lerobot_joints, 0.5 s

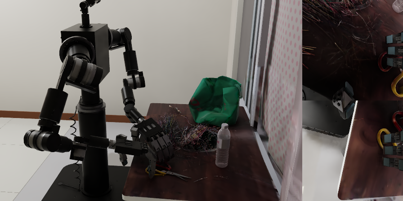R joints 61 -52 -122 -96 89 -49 -66, 222 -318 27, -18 -3 -98, -87 47 15, 104, tips -113 -45 142, -150 -161 131, -125 -181 126, -100 -202 125. L joints -105 -99 -34 44 -73 22 -105, 290 -172 22, 0 22 -97, 97 -25 -5, 114, tips -110 42 144, -161 174 128, -137 197 124, -108 213 121. Camera 463 -1776 913, -9 93 -34, 99 10 0
{"right_j1.pos": 61.3, "right_j2.pos": -52.4, "right_j3.pos": -121.9, "right_j4.pos": -96.2, "right_j5.pos": 88.7, "right_j6.pos": -49.1, "right_j7.pos": -66.0, "right_grip.pos": 91, "right_thumb_x.pos": -113.2, "right_thumb_y.pos": -45.0, "right_thumb_z.pos": 142.2, "right_index_x.pos": -150.5, "right_index_y.pos": -160.7, "right_index_z.pos": 130.7, "right_middle_x.pos": -125.3, "right_middle_y.pos": -181.1, "right_middle_z.pos": 126.0, "right_ring_x.pos": -100.2, "right_ring_y.pos": -202.2, "right_ring_z.pos": 125.4, "left_j1.pos": -105.5, "left_j2.pos": -99.1, "left_j3.pos": -34.0, "left_j4.pos": 44.3, "left_j5.pos": -72.8, "left_j6.pos": 21.7, "left_j7.pos": -104.6, "left_grip.pos": 100, "left_thumb_x.pos": -110.1, "left_thumb_y.pos": 42.2, "left_thumb_z.pos": 143.9, "left_index_x.pos": -160.8, "left_index_y.pos": 173.9, "left_index_z.pos": 127.9, "left_middle_x.pos": -136.6, "left_middle_y.pos": 196.5, "left_middle_z.pos": 123.7, "left_ring_x.pos": -107.8, "left_ring_y.pos": 213.3, "left_ring_z.pos": 120.7}

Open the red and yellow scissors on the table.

{"right_j1.pos": 61.3, "right_j2.pos": -52.4, "right_j3.pos": -121.9, "right_j4.pos": -96.2, "right_j5.pos": 88.7, "right_j6.pos": -49.1, "right_j7.pos": -66.0, "right_grip.pos": 90, "right_thumb_x.pos": -113.3, "right_thumb_y.pos": -45.0, "right_thumb_z.pos": 142.2, "right_index_x.pos": -150.6, "right_index_y.pos": -160.8, "right_index_z.pos": 130.6, "right_middle_x.pos": -125.3, "right_middle_y.pos": -181.1, "right_middle_z.pos": 126.0, "right_ring_x.pos": -99.7, "right_ring_y.pos": -201.5, "right_ring_z.pos": 125.6, "left_j1.pos": -112.2, "left_j2.pos": -95.6, "left_j3.pos": -33.1, "left_j4.pos": 41.8, "left_j5.pos": -72.0, "left_j6.pos": 18.1, "left_j7.pos": -112.4, "left_grip.pos": 100, "left_thumb_x.pos": -109.6, "left_thumb_y.pos": 42.6, "left_thumb_z.pos": 143.8, "left_index_x.pos": -160.2, "left_index_y.pos": 173.3, "left_index_z.pos": 128.2, "left_middle_x.pos": -137.2, "left_middle_y.pos": 197.0, "left_middle_z.pos": 122.6, "left_ring_x.pos": -107.1, "left_ring_y.pos": 212.5, "left_ring_z.pos": 121.1}
